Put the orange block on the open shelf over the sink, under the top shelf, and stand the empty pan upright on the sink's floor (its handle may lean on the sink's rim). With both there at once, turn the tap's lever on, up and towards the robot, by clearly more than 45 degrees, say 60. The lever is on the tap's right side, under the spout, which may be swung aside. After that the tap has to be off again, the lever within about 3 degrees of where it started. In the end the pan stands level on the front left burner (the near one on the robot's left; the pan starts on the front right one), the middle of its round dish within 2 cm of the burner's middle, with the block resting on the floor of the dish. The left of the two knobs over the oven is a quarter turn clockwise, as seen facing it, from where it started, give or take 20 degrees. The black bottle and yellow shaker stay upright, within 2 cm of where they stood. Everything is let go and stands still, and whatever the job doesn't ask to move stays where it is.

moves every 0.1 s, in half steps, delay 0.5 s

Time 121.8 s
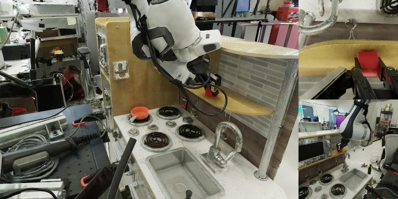C525 R553568412551582527454499589030e448444361

R412510503500492502490
R416518523500486502490
R427522536500484502490
R437528551500480502490
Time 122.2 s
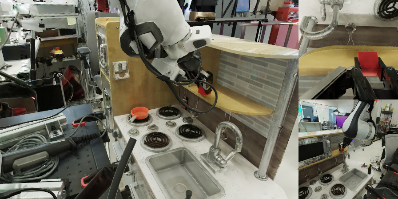C525 R543566410551582526454500589030e444439360

R448534562500478502490
R453540571500476500490
R468538562500480500490
R469544568500478498490
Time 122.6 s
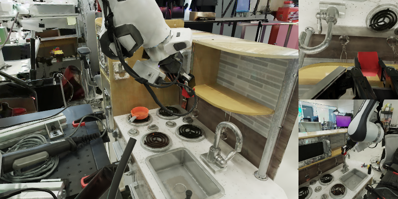C525 R530569411549583527451500587030e442437358

R467548572498476498490
R467552582498474500490
R478544573500478500490
R482544576502476498490
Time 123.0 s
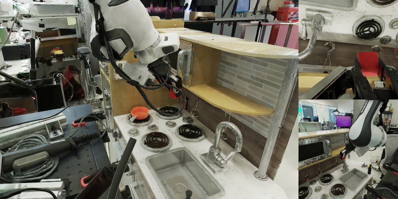C525 R521573418545584531444500583030e442438360

R482546578502476498490
R477552585500474498490
R484546576502478498490
R481546583502476498490
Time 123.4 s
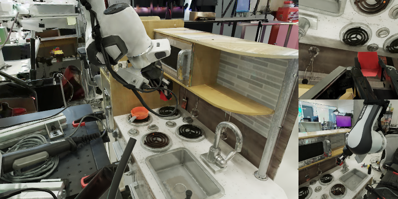C525 R514579427541585533437500577030e444441364

R479550583502476500490
R475554587500474500490
R482546576502478500490
R478548579500478500490
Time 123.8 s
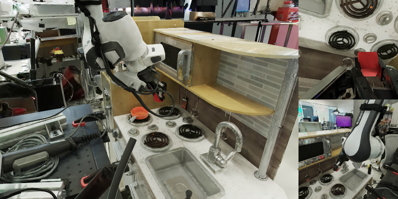C525 R508585435537586536429501571030e446445368

R477552581500476500490
R473556587500474500490
R480550575500478502490
R480554575500478502490
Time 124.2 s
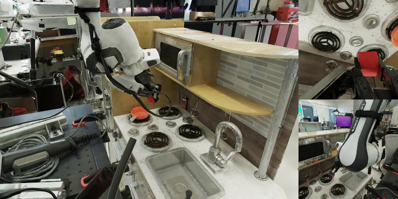C525 R502590444533586539423501564030e447449373

R478556577498476502490
R475560583498474502490
R482552572498478500490
R484560572500478500490
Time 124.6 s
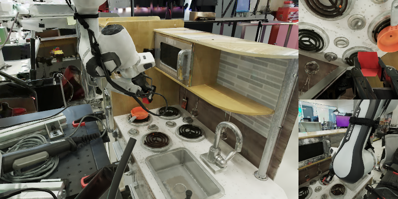C525 R496595454529586541417501556030e447454379

R484568572500478500490
R491564563500482502490
R498574561500486500490
R506576554500488500490
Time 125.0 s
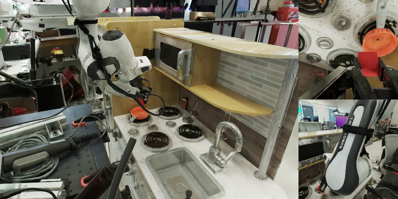C525 R491601463524587543413500548030e448460384

R509572549500490500490
R513570543500492500490
R516562537500492500490
R516556533500494498490
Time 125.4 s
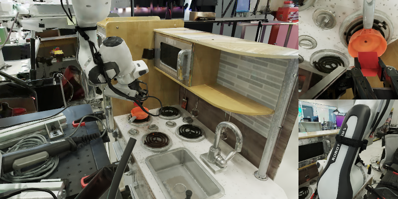C525 R487608470520587544409499542030e447466388

R515548529500494498490
R513544527500494500490
R511536523
R512534519
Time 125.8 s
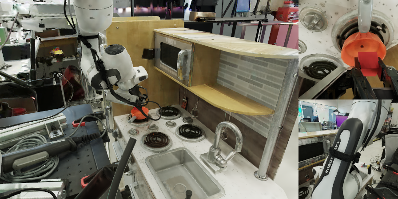C525 R486615475519588544409499541030e447474392

R512534515
R510536515
R509534513
R507530513
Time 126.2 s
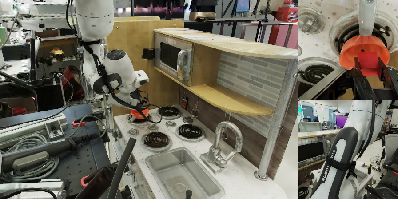C525 R487620477519588544408499540030e447478394

R509524513
R509520511
R507518511
R507518511
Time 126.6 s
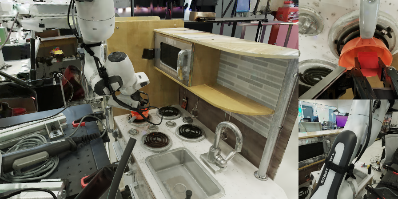C525 R487622477519588544409499540030e448481394

R507516509
R507514505
R504508504
hold
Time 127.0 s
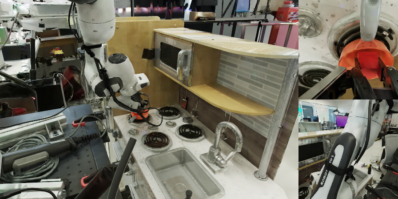C525 R487623478519588544408499540030e448482394

hold
hold
R496500496
R496500496
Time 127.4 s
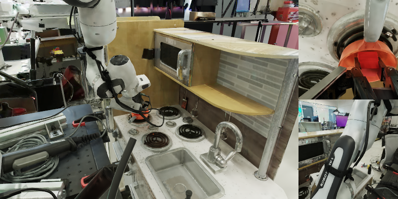C525 R488625479518588545408500538030e448484395

R496500496
R496500496
R496500496
R498500496
R498500496
R498498496500500500514
R498498496500500500510
R498498496500500500510
R498498498
R500496502
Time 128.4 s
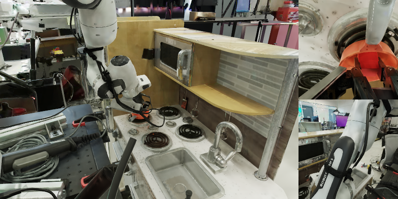C525 R488625479518588545407500538030e448485395

R500494504
R500494504
R500494504
R500494504
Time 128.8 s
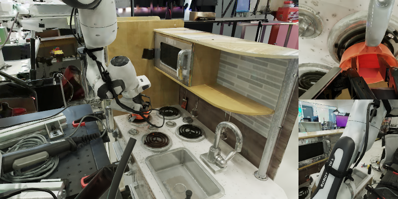C525 R488626478518588544408499538040e448485395

R502494502
R502496502
R502478496
R499460490
R488438481498504502500
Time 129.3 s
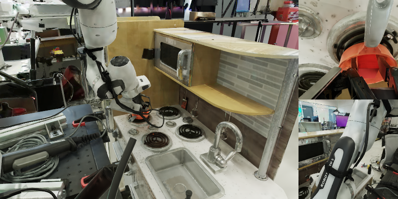C525 R488626479518588545407499538040e448484394

R477424472496506504500
R456432463490516515460
R435446457482526524460
R419468454477534531463
R413482457473538533472
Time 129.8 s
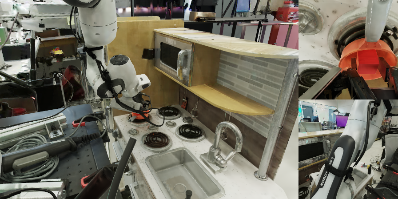C525 R488622479519587545407500538040e448481394

R413488459471542533481
R417492461471544533490
R422492462471544531500
R425494462471544531500
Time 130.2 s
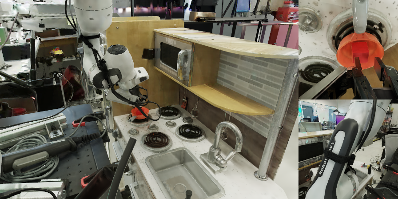C525 R482615475514591540411494545019e443471395

R426500464471544531500
R424506468473546531500
R431528477477540527500
R442542488480534522500
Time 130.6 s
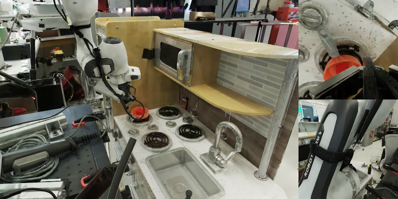C525 R469615471504597526422487561000e432463401

R464540498488526515500
R483548510491518509500
R496550517494514505500
R500552522496510502500
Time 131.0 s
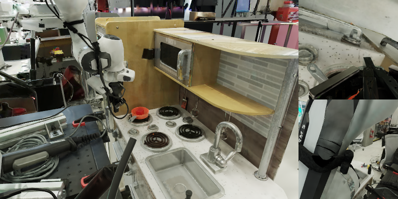C525 R457617466493599513436486576000e423461405

R503548524498510502500
R501542524498508502500
R501534524500508502500
R501530524500508500500
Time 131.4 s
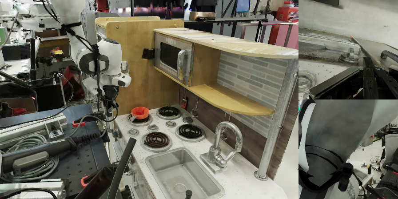C525 R452622464488599508443486581000e422463407

R499528524500508500500
R499528524500508500500
R499530524500508500500
R498524522500508500500
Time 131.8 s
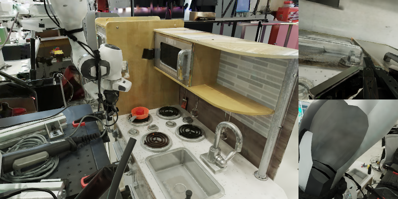C525 R452627464487599507444487582000e422468408

R500520520500508500500
R500514518500508500500
R500512518500508500500
R500510518500508500500
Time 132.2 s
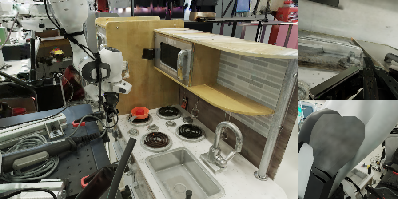C525 R452630465487599507444487582000e422470409

R500510516500508500500
R501510514500506500500
R503508508
R504504502
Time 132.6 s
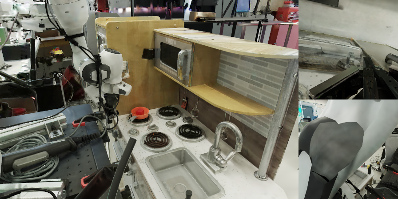C525 R452631466487599507444487582000e422472410

R504502498
hold
R500496498
R498496498
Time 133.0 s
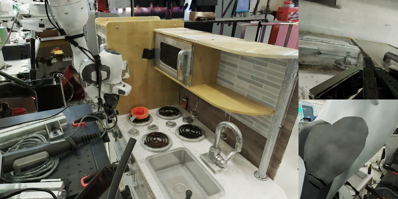C525 R451632468487599508446486583000e422473410

R498496498
R498496498
R498496498
R498496498
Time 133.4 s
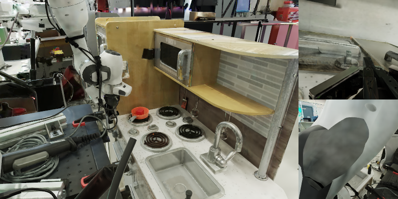C525 R452632468488599508447487584000e421474411

R498496498
R498496498
R498508500
R496520500
R496530502
R496542504
R499546506
R501548508
R503546510
R503542512
R505538512
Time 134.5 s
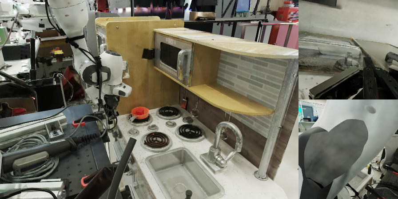C525 R451634467487599507447487584000e421475411

R505536512
R505530512
R505522512
R505518512
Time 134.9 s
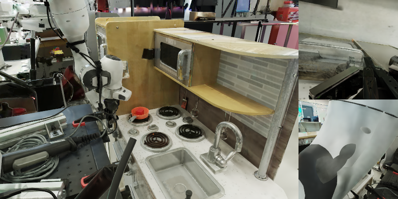C525 R451639467487599506446488584000e422479412

R505514510
R506512503
R508512497
R511510491
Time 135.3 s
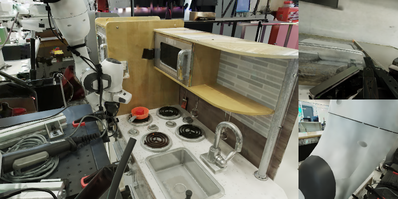C525 R451642467487599506446488584000e422482413

R511508487
R510506483
R510504481
R510504477
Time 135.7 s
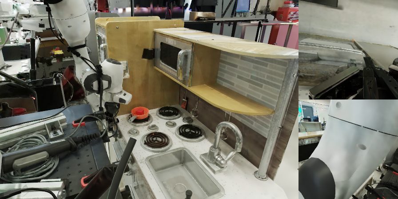C525 R452642467487599506447488584000e422483412

R509504473
R507502471
R505500471
R504498477
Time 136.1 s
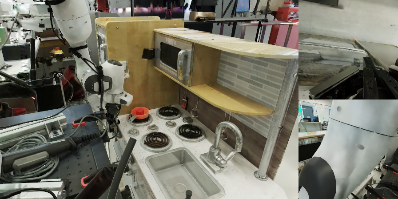C525 R453643466487599507447487584000e424483412

R502498482
R499496486
R497496488
R495498490
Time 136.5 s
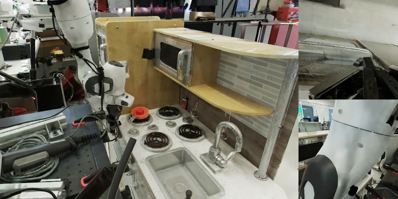C525 R455643463487599507447487584000e425483411

R495500492
R495502492
R498502496
R498504496
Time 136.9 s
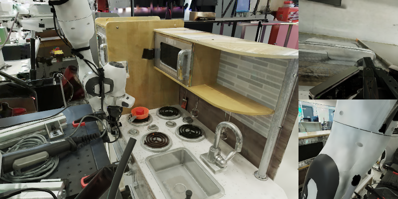C525 R455644462487599507447487584000e426483411

R498506498
R498506498
R498506498
R498506498
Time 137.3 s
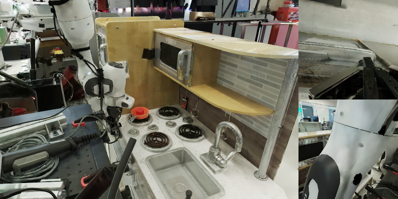C525 R455644462487599507447487584000e426483411

R498506498
R500506498
R500506498
R500504498
R500504498
R500504498
R500504498
R500504498
R500504498
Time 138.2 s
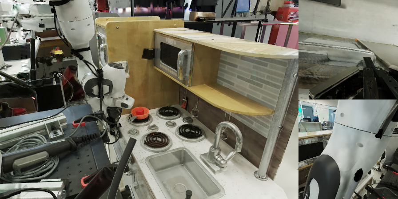C525 R455644462487599508446486583000e427483410

R500504498
R500504498
R500504498
R498494498
R498482498
R496472498
R496462498
R494444499
R494430499
R494414497
R491404493
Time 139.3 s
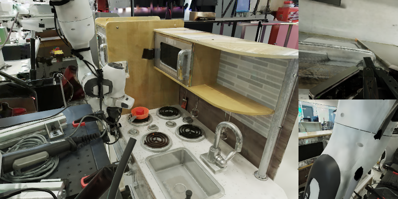C525 R455644461487599508446486583000e427482410

R494400485496498500540
R497398476494494499540
R511396457487486495540
R528394441483476492540
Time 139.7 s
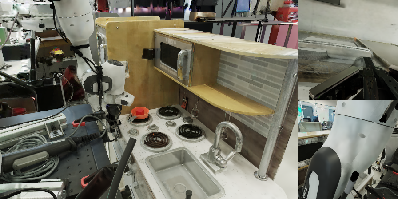C525 R455639462488599509446486583000e426478409

R535398432481472490540
R537404430481470488540
R528422441483476492540
R517436450485480494540
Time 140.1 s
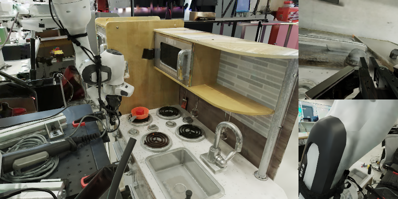C525 R456627462489599509445486582020e424468407

R506456465488488497534
R499468476490492497526
R496476482492496499517
R497478486494496499509
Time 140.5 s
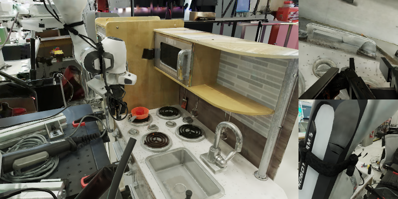C525 R463616455495600502434495575054e420459405

R499480488494498501500
R501478490494498501500
R501480492
R500484496
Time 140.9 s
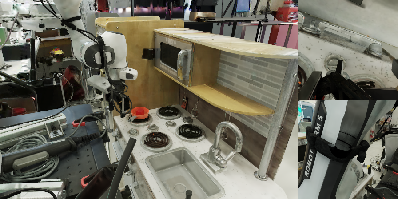C525 R464613452496600499430498572088e418456404

R496492498
R496498498
hold
R500504500
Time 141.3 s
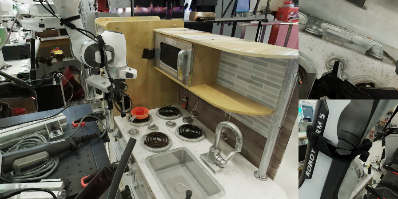C525 R464612450496600497429499570088e417455404

R502504502
R504504502
R504504502
R502504502
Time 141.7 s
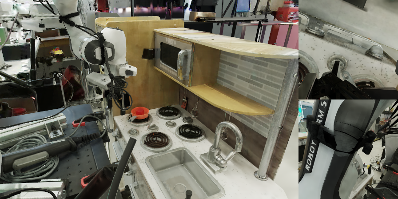C525 R463610450496600496429500571088e417453403

R502504504
R502504504
R502504504
R502504504
R502504504
R502504504
R502504504
R502504504
R502502504
R502502504
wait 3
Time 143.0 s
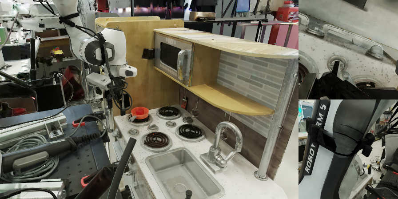C525 R463611450496600496430500571088e417454403

done
